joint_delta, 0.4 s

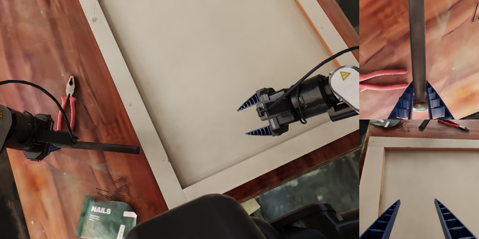R joints 19 -87 -10 -108 51 -62 -5, 283 -291 120, 14 68 -72, 99 -7 13, 64. L joints -75 58 -67 -72 -80 -78 0, 439 228 65, -7 -21 -97, -89 46 -4, 20. Camera 157 -40 912, 24 -10 -96, -38 -92 0

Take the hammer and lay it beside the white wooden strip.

R289550633527505530563488 L467434498407462568289480
